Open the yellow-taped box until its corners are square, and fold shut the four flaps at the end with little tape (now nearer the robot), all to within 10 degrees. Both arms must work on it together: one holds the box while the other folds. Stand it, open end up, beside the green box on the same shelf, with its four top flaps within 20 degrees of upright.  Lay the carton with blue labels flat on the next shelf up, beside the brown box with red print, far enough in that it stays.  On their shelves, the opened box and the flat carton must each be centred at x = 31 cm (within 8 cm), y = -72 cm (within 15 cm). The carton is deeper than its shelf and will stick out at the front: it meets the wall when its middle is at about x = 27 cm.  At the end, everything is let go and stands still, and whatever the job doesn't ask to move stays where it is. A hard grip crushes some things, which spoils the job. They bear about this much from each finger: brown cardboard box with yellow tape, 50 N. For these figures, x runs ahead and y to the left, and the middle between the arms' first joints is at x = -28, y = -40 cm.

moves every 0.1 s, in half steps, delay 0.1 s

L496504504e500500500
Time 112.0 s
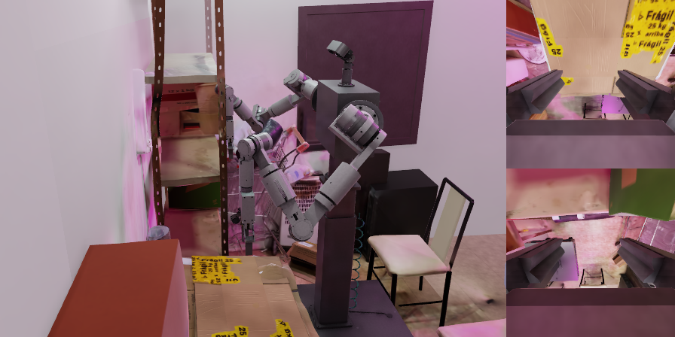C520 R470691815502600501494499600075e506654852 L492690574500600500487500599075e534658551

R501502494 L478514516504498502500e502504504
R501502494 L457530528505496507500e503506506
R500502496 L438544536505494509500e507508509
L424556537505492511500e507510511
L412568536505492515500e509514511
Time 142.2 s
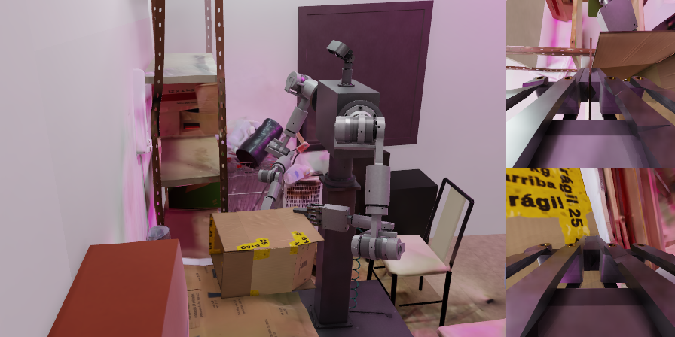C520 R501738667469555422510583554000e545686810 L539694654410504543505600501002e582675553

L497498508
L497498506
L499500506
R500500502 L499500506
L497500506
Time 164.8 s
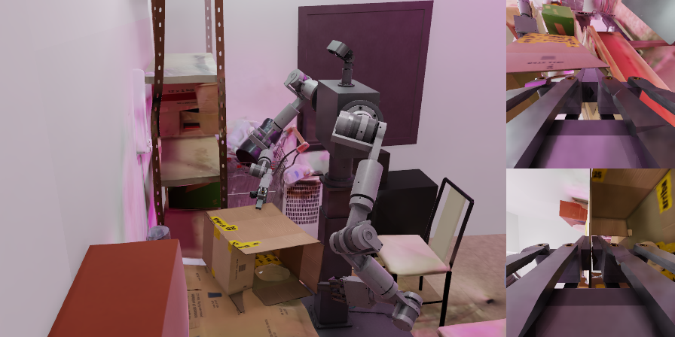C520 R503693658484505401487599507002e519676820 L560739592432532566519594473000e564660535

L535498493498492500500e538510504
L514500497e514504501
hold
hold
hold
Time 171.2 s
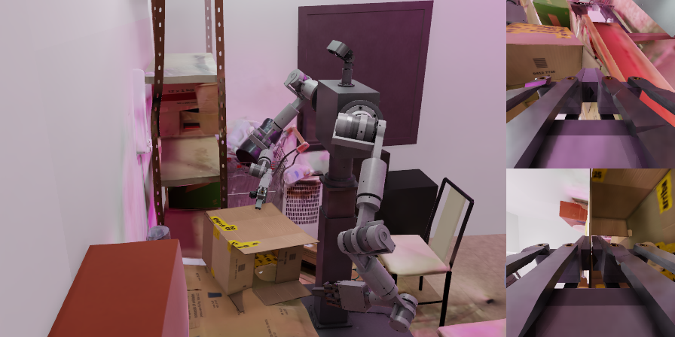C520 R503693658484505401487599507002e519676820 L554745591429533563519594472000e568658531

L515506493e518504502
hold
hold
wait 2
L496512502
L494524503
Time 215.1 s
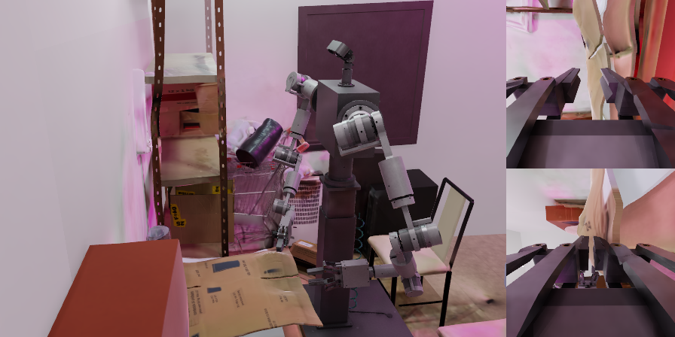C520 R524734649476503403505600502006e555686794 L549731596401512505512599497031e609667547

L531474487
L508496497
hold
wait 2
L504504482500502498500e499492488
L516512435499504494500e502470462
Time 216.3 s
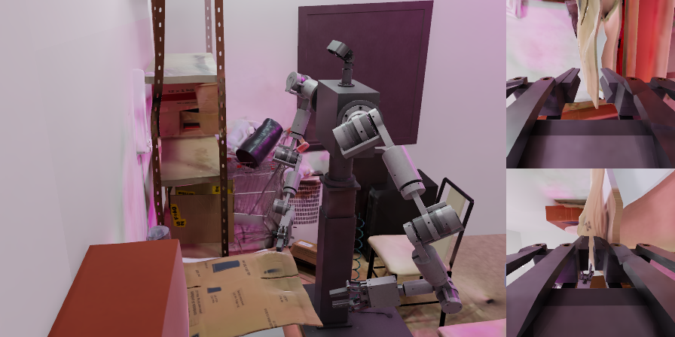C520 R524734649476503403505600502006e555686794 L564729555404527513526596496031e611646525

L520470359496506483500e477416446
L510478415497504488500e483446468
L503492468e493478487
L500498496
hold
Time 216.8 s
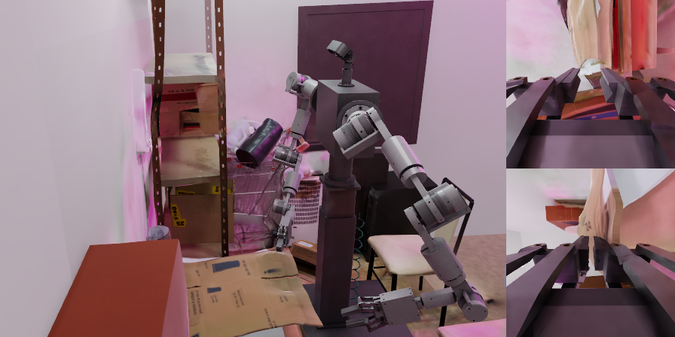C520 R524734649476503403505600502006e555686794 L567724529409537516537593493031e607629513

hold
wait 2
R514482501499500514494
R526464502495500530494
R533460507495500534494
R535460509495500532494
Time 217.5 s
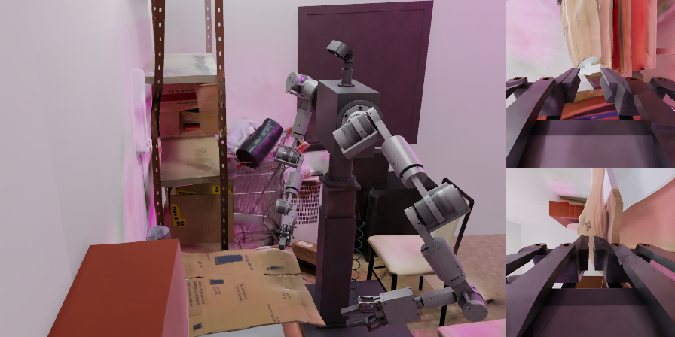C520 R528731650476499403492600501006e558686795 L567724529409537516537593493031e607629513

R536462518495502534494
R538462522495502534494
R540462524495502532494
R540462524497502534494
R540462524497502534494
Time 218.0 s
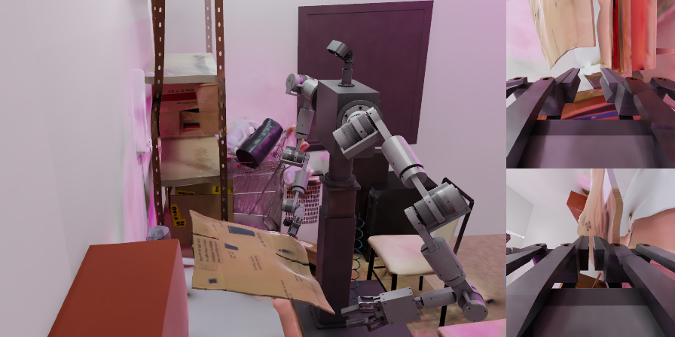C520 R538720655478487403462593497006e566687800 L567724530409537516537593493031e607629513

R540462526495500534494
R540462524495500534494
R540462524497502534494
R540462524497502532494
R540464524495502532494
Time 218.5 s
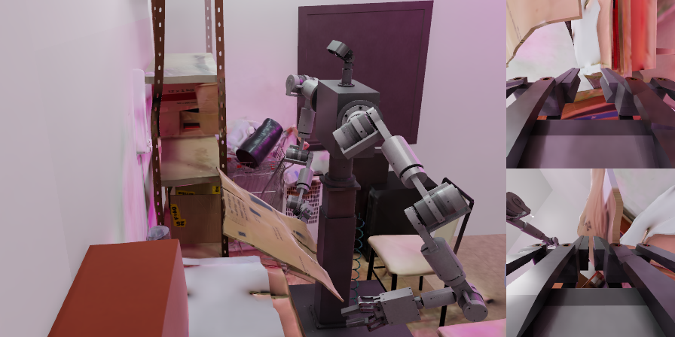C520 R549710661483478404436576494006e572687807 L567724530409537516537593493031e607629513

R523478514496502520494
R506494505
hold
hold
hold
R495502512e499500510
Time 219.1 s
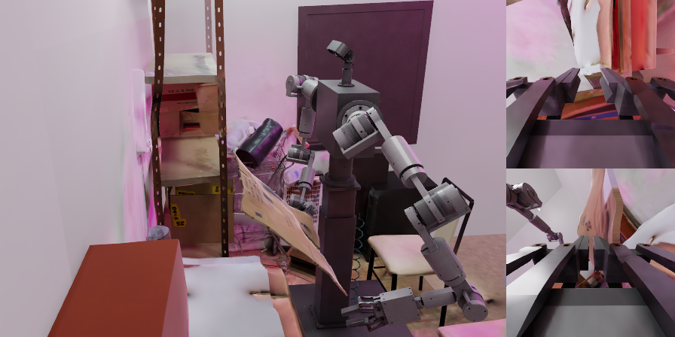C520 R553707664485474405428569493006e574687811 L567724530409537516537593493031e607629513

R486514543500502498494e501500530
R474526586498506496494e505498557
R463538631496508496494e508494581
R459538671496508496494e510486601
R460532703496510496494e514476622
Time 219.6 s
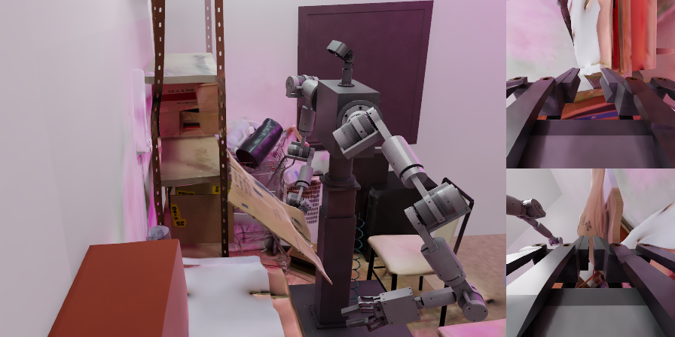C520 R547711686480472406429570494006e575685824 L567724530409537516537593493031e607629513

R468520730496510500494e515462634
R476502751496508500494e516446642
R487478760496506502494e514430644
R501454759497502506494e513416640
R512432748497498508494e507406631
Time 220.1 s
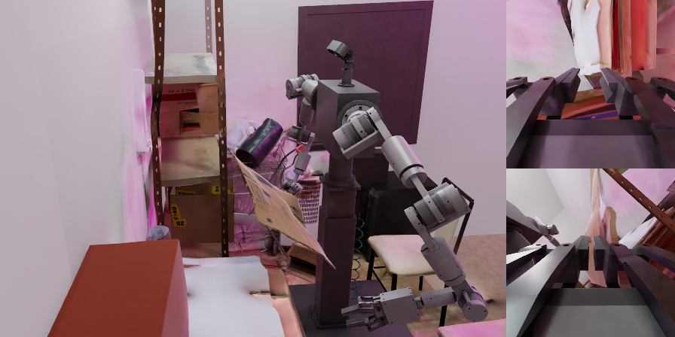C520 R541710750474467409428570495006e579672859 L567724529409537516537593493031e607629513

R520414729497494508494e501400617
R522402705497492506494e496396604
R527398677498488504494e492398588
R528404645498486502493e489408569
R527414613498484500492e487422551
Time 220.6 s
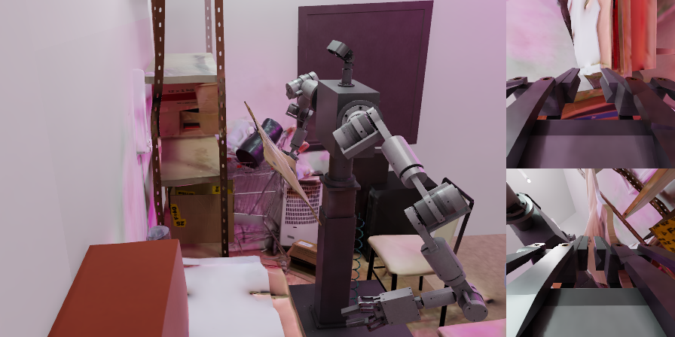C520 R545685805482462409421561491008e579647887 L567724529409537516537593493031e607629513

R521434578498486498491e489442535
R512462543499490494491e492466519
R506486517499494492490e497488508
R504498504499496492490
R504500500499496494490
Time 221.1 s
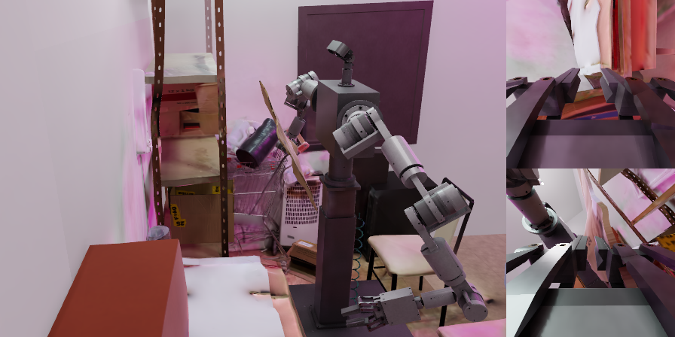C520 R548673820488462408420559486011e577635894 L567724529409537516537593493031e607629513

R504500500499496494490
R504500500499496492490
R504500500499496492490
R502500500501496494490
R489494505503496494490e493488507
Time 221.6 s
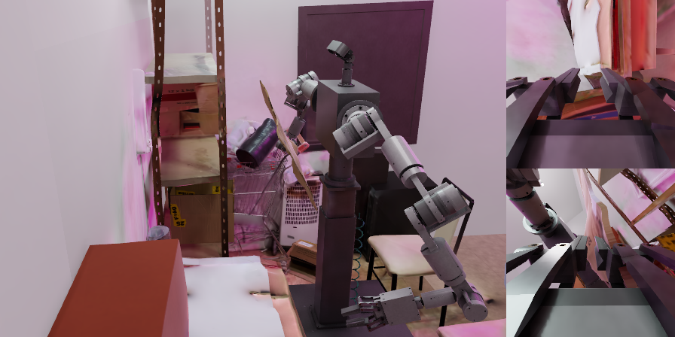C520 R548673820488461409421560485011e576634895 L567724529409537516537593493031e607629513

R456482522507498491490e480462520
R412462538514500483490e458426536
R379440547518504482490e441392545
R357422545520506482491e432370540
R352410534520504478494e427360529
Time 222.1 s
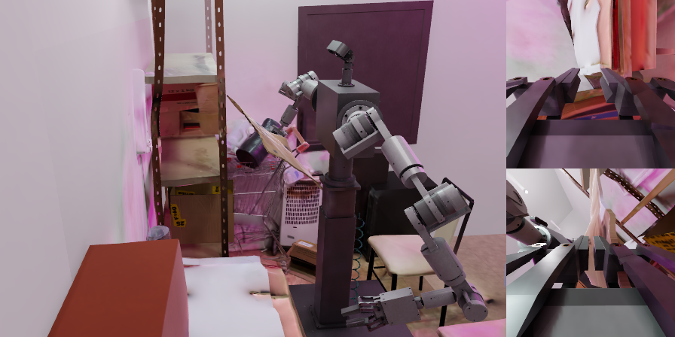C520 R528663828484473405433574491006e567617901 L567724529409537516537593493031e607629513

R360406519518504478494e426362515
R379414504514504481494e434376502
R408432495509504485494e446406493
R444460495507502493494e469442493
R476486498e488480497
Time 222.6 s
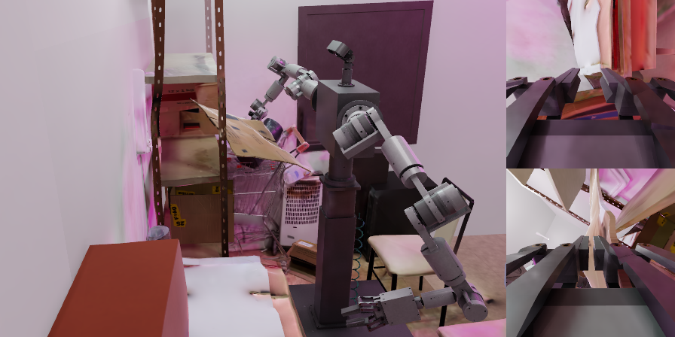C520 R498641831478489403451587501006e551586904 L567724529409537516537593493031e607629513

R492498501
R496500502
R496500502
R494500501
R494500501
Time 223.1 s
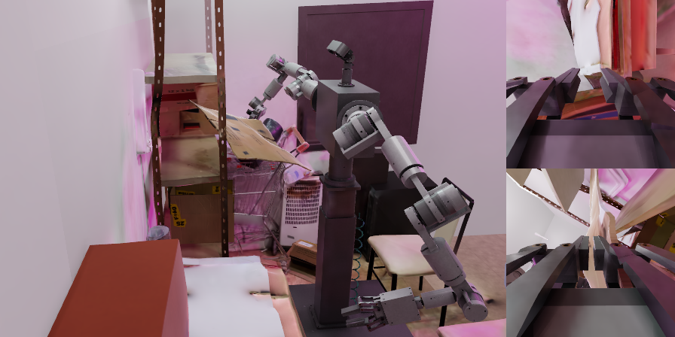C520 R497640830478490403451587502006e550584904 L567724529409537516537593493031e607629513

hold
hold
hold
R496506500500500498494e502504500
R490520497499500488494e504514502
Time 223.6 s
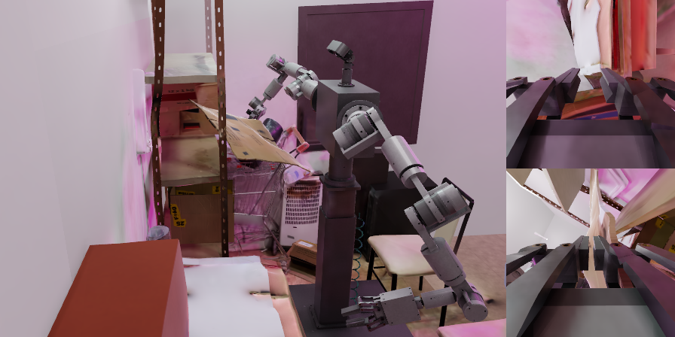C520 R496640830478489403451587502006e550585904 L567724529409537516537593493031e607629513

R480538494500502476494e504526502
R471554491501502468494e502538502
R463564488499502464494e498548502
R457562484497502464494e494554499
R454558481497502466494e490552497
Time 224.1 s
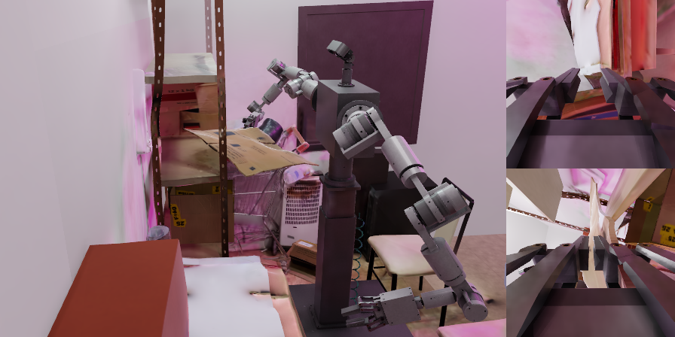C520 R489654829474496404478598502006e550593905 L567724529409537516537593493031e607629513

R458552482499502470494e488546497
R464540482498500476494e488536497
R479522488497500486494e490522497
R490506495e496508500
hold
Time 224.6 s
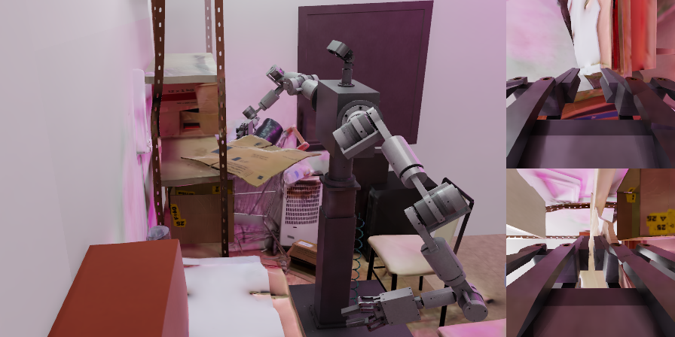C520 R480665825472501404500600501006e548602904 L567724529409537516537593493031e607629513

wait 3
R502500498
R502502498
R500504500
R500500500
R500500500
R500502502
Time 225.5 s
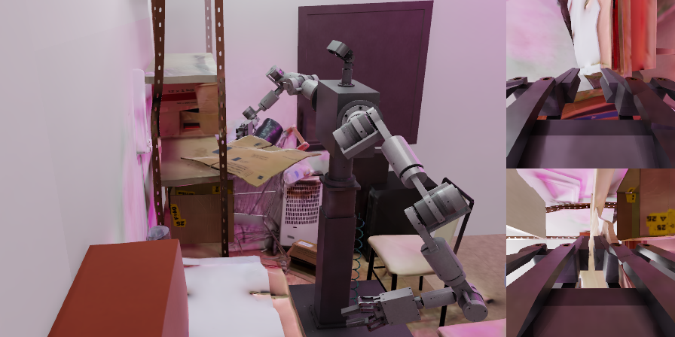C520 R480665825472501404500600501006e548603904 L567724530409537516537593493031e607629513

R502500504
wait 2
R500500500500500500514
R500498500500500500508
R502498500500500500519
R502500500500500500513
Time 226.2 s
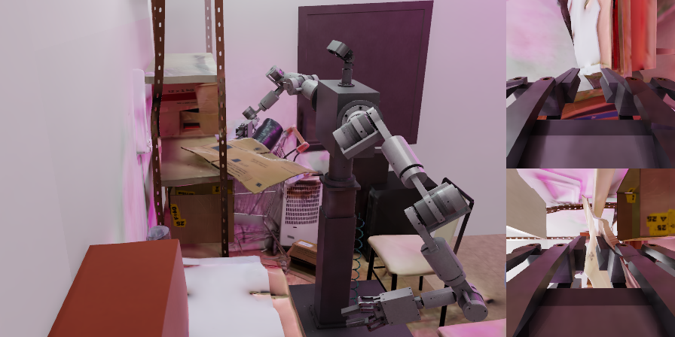C520 R480665826472501404501600501016e548603904 L567724530409537516537593493031e607629513

R500500500500500500520
R500498500500500500514
R500498500500500500509
hold
hold
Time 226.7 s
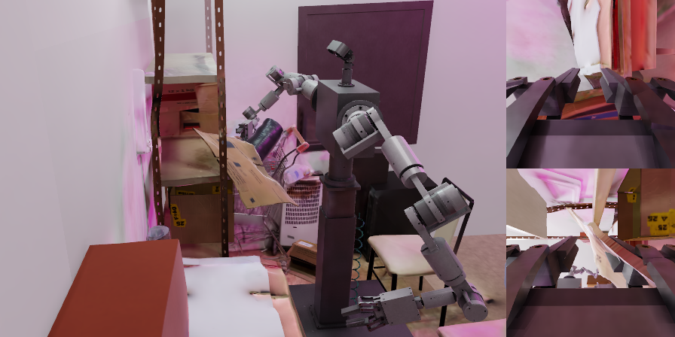C520 R480665825472500404500600500039e548603904 L567724530409537516537593493031e607629513

hold
hold
R504500517e502500500
R519504558e506504501
R539504598e512508501
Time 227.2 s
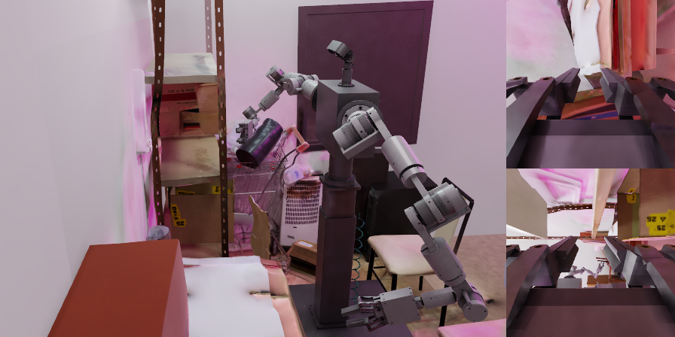C520 R480664829471500404500600500039e548603904 L567724530409537516537593493031e607629513

R553500614e516510502
R559496602e514510501
R544494565e510506501
R518498526e504502500
R502500504
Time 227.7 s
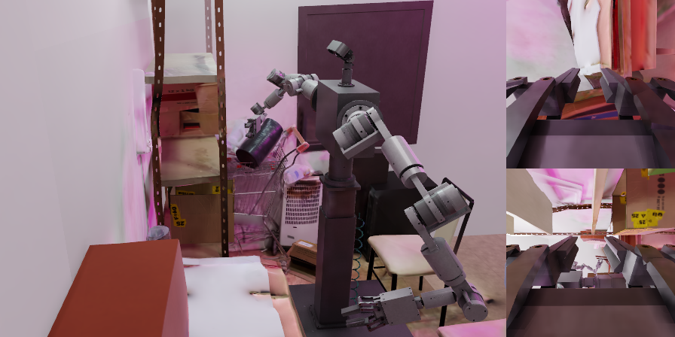C520 R492664852471501404501600501039e551605904 L567724530409537516537593493031e607629513

hold
hold
hold
hold
hold
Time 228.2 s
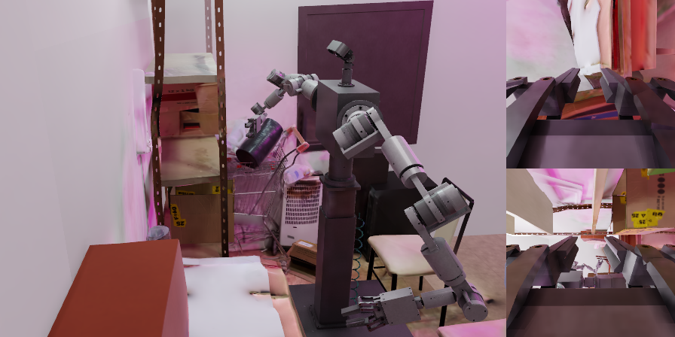C520 R492664852471501404501600501039e551605904 L567724530409537516537593493031e607629513

hold
hold
hold
hold
hold
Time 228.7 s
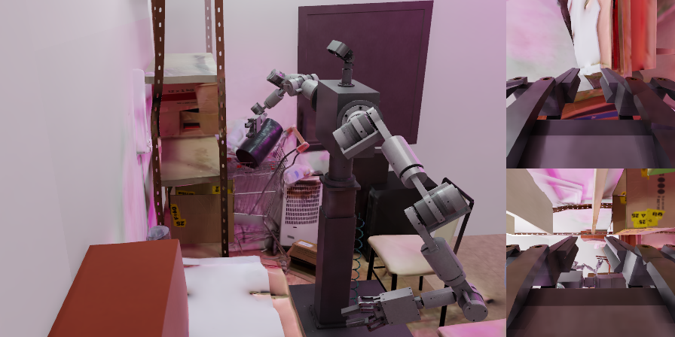C520 R492664852471501404501600501039e551605904 L567724530409537516537593493031e607629513

hold
hold
hold
R498504498502500502500e500502500
R494520495504504504500e502508500
R489542489507506509500e502516498
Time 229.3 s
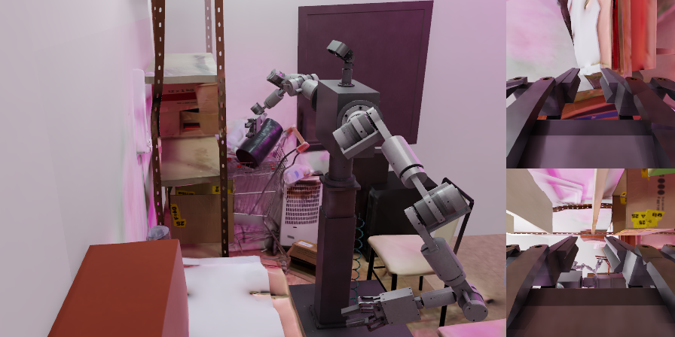C520 R492665852471501404499600501039e551606904 L567724530409537516537593493031e607629513

R486562483511508513500e502522496
R482578476515510515500e506526497
R483592472521512516500e509530495
R485606468524512518500e509534493
R489616465526508521500e507542491
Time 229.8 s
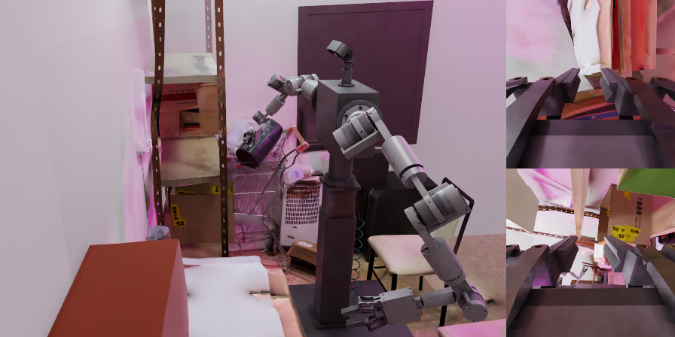C520 R487685846461510408485597517039e552613903 L567724530409537516537593493031e607629513

R494622461528506521500e507546489
R498626458532506521500e509546487
R506628454534504519500e511544487
R513626453534500519500e509546485
R519620454534496519500e510546483
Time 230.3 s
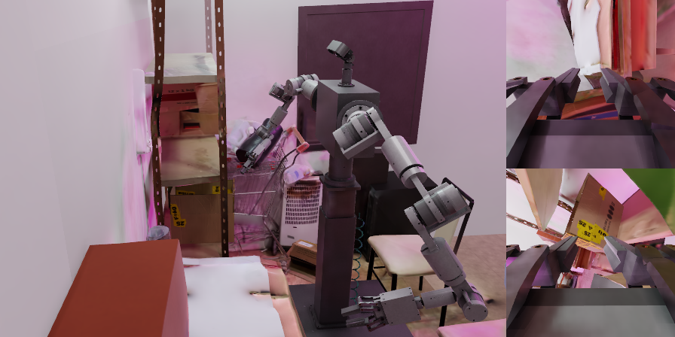C520 R487719836453528416466582547039e555624900 L567724530409537516537593493031e607629513

R523612452534494517500e510542483
R526604454533492517500e510540483
R528594458531490515500e508538483
R528582462529490513500e508532485
R525566466523490510500e505528486
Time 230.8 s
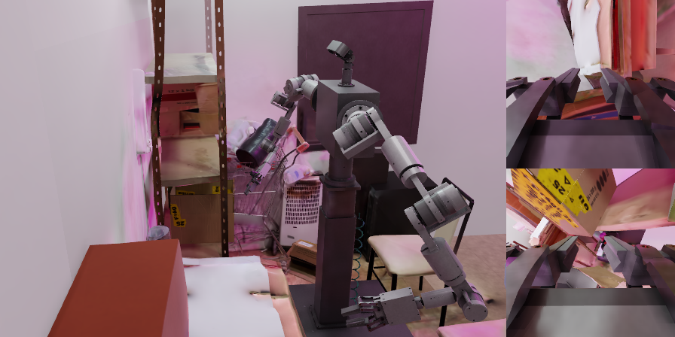C520 R493748824453546425449556566039e557635896 L567724530409537516537593493031e607629513

R523552472517490508500e505524488
R516536479513492507500e503516490
R509520489508496505500e502508496
R503506494e500504498
hold
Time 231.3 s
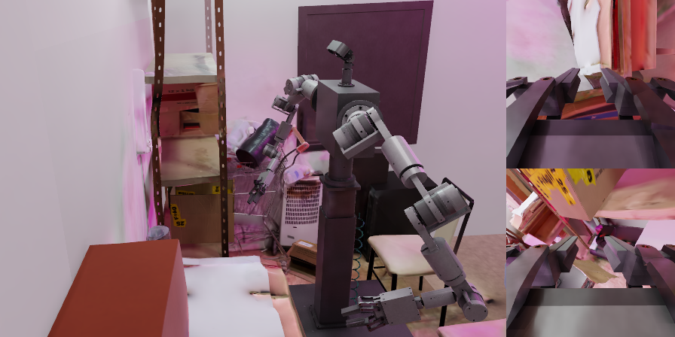C520 R498758819455553428441543568039e558640893 L567724530409537516537593493031e607629513

hold
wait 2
R500506500502500500500e500502498
R500522498508498503500e501508494
R501542492516496506500e501518488
R503560488523494508500e502528484
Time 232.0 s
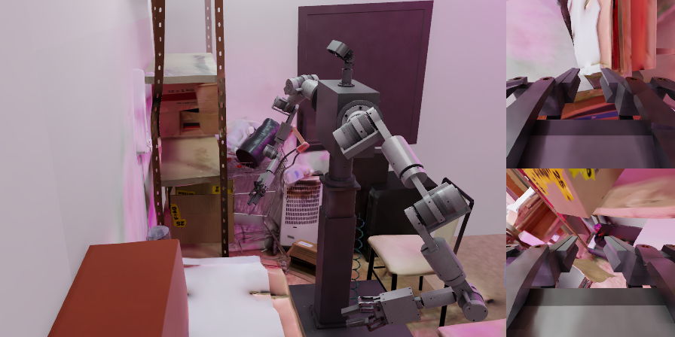C520 R498762818455555430440539570039e558642892 L567724530409537516537593493031e607629513

R505576486529490511500e500536478
R510586483533488511500e501542472
R514594481537484510500e501546466
R518596480541482510500e502548462
R524596480545476510500e502550458
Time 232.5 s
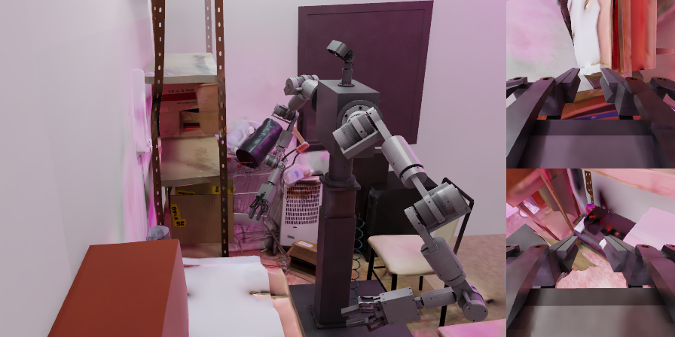C520 R500784815456571445428508569039e558652885 L567724530409537516537593493031e607629513

R530594479546474506500e500552454
R532586479548470507500e499550450
R536576477546468504500e499548448
R538566478544466502500e499546446
R540558480540468498500e499544446
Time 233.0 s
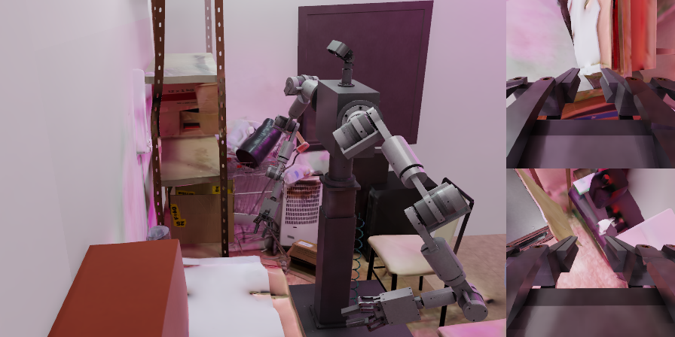C520 R509808810463588470412477541039e558665872 L567724530409537516537593493031e607629513

R538546482538466498500e499538448
R538534484535470495500e499534452
R533524487533470495500e500528456
R529516489527474495500e500524462
R523510488520478496500e499518470
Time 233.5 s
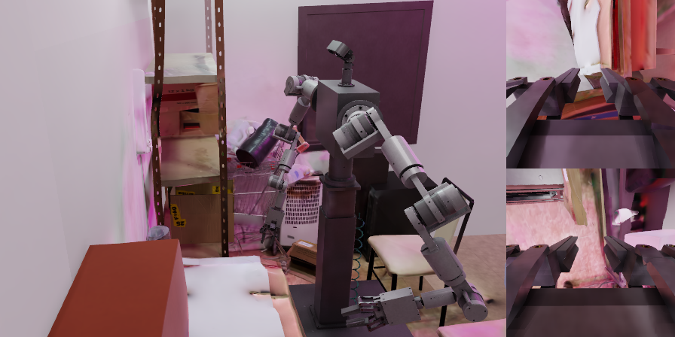C520 R519818807472596492404473503039e558674860 L567724530409537516537593493031e607629513

R517506492514484497500e500512476
R511502495508492499500e499506488
R504500498e498502496
hold
hold
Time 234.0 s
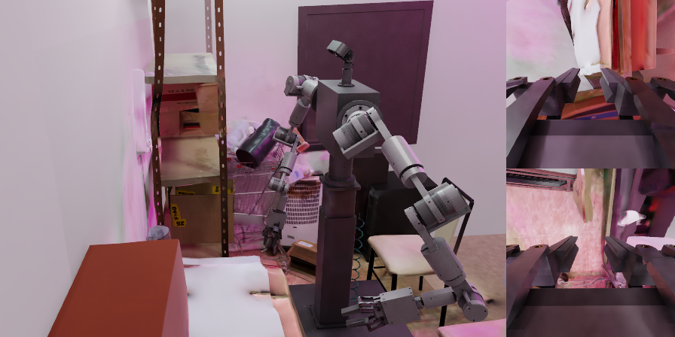C520 R522819806475597499404475491039e558677855 L567724530409537516537593493031e607629513

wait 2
R501506490
R500510482
R500512480
R500510484
R501508486e514508483
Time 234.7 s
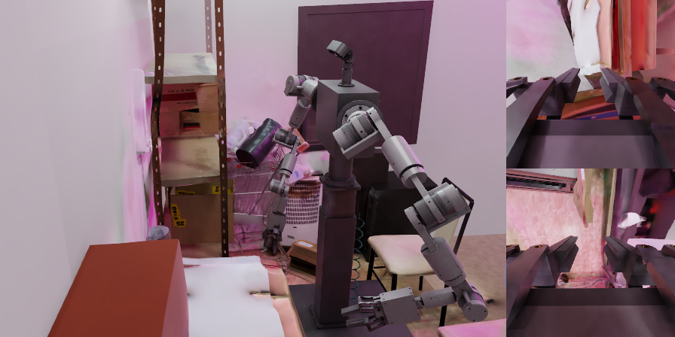C520 R522821803475597499404475491039e558678852 L567724530409537516537593493031e607629513

R501508486e516508481
R501508486
R501506488
R499506490
R499506490
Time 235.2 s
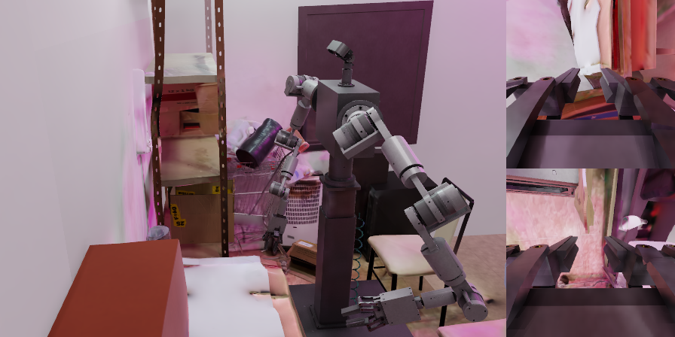C520 R523823800475597499404475491039e560680848 L567724530409537516537593493031e607629513

R501504492
R501504494
R501504494
R501504494
R501504494
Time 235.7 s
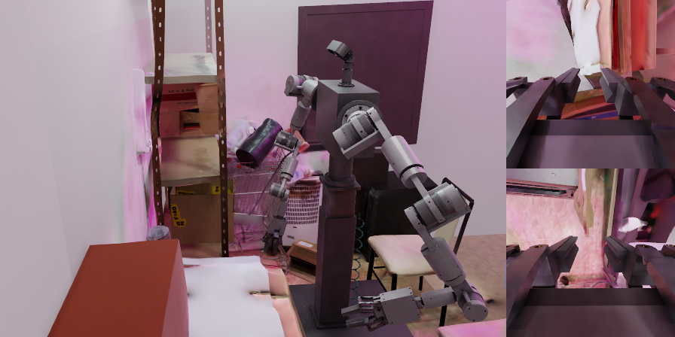C520 R522824798475597499404475491039e560681845 L567724530409537516537593493031e607629513

R501502494
R499502494
R500504496
R500502496
R500502496
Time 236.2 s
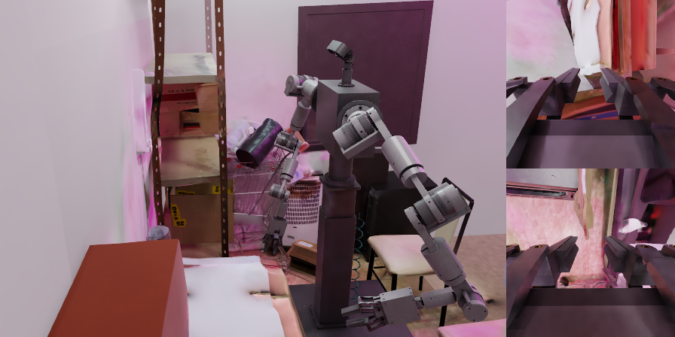C520 R522825797475597499404475491039e560682844 L567724530409537516537593493031e607629513

R500504496
R500502496e509502493
R501502494
R499502494
R500502496
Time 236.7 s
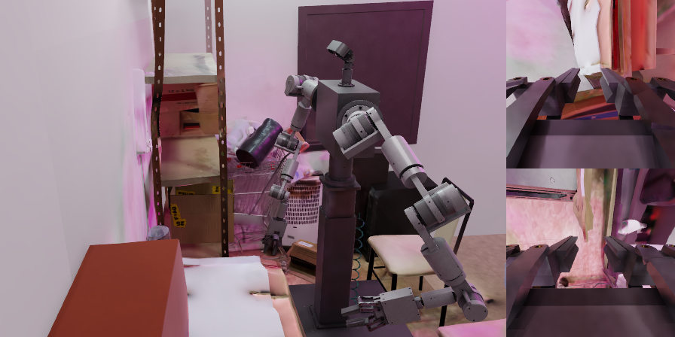C520 R522826795475597499404475491039e560682842 L567724530409537516537593493031e607629513

R500502496
R500502496
hold
hold
hold
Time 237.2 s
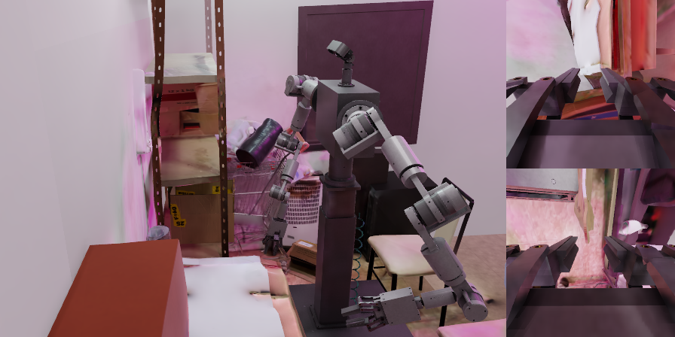C520 R522826795475597499404475491039e561683841 L567724530409537516537593493031e607629513

hold
R500502500
R500504500
R498504502
R498506500
R500506500
R500504500
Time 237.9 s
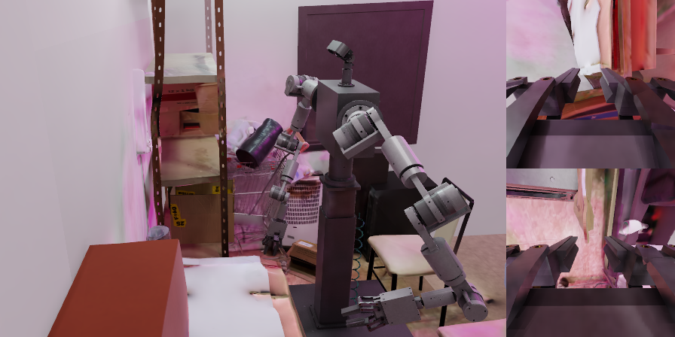C520 R522827795475597499404475491039e560683841 L567724530409537516537593493031e607629513

R500504500
R500506498
R498506498
R498504500
R500504500
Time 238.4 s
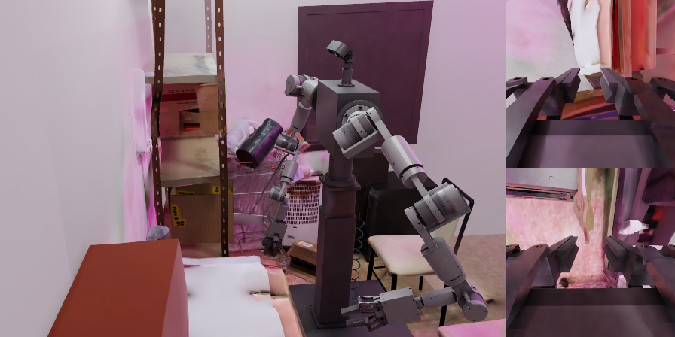C520 R522829795475597499404475491039e560683839 L567724530409537516537593493031e607629513

R500504500
R500504500
R500506500
R500506500
R498504500
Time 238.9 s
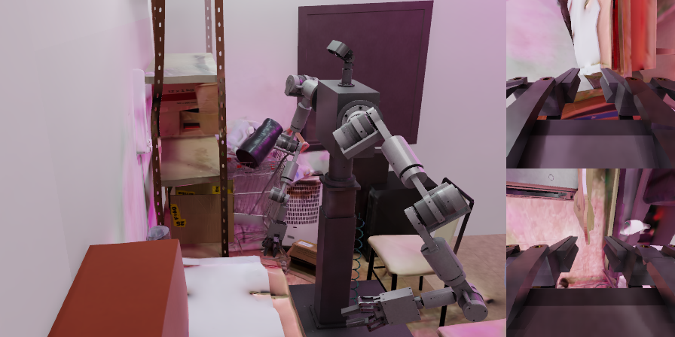C520 R522830795475597499404475491039e560683838 L567724530409537516537593493031e607629513

R498504500
R500506500
R500506500
R500504500
R500504500
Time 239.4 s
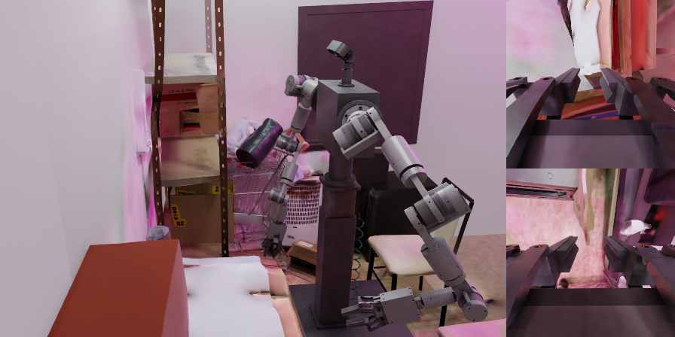C520 R522831795475597499404475491039e559684837 L567724530409537516537593493031e607629513

R500504500
R500504498
R500506498
R498506500
R498504500
